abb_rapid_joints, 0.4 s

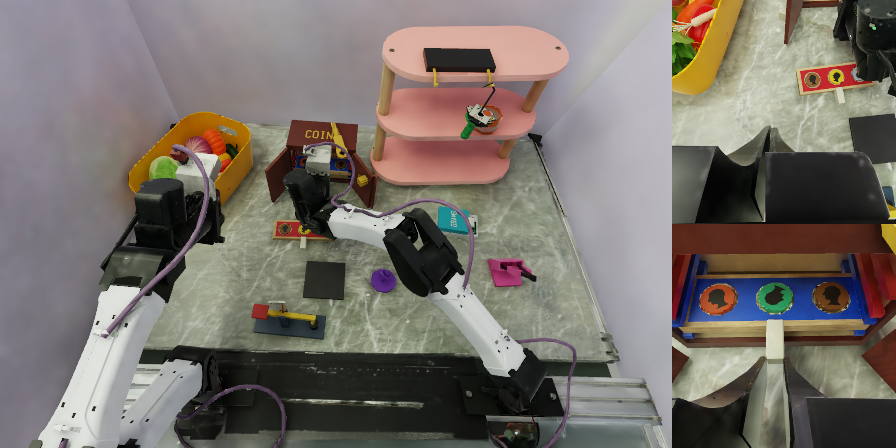R joints 48 152 118 10 51 18, 523 97 47, 96 -9 -27, -9 -100 2, 14. L joints -5 47 50 -34 4 2, 271 277 232, 86 -13 -50, -15 -99 1, 0. Camera -144 44 846, 55 1 -83, 2 -100 1
T_ROB_R: MoveAbsJ [47.8,152.4,118.1,9.7,51.3,17.9], vmax, fine, tool0;
T_ROB_R: g_MoveTo 13.6;
T_ROB_L: MoveAbsJ [-4.8,46.7,49.8,-33.7,4.0,2.0], vmax, fine, tool0;
T_ROB_L: g_MoveTo 0.0;

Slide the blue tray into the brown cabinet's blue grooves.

T_ROB_R: MoveAbsJ [47.3,153.4,119.2,11.0,50.2,17.4], vmax, fine, tool0;
T_ROB_R: g_MoveTo 0.0;
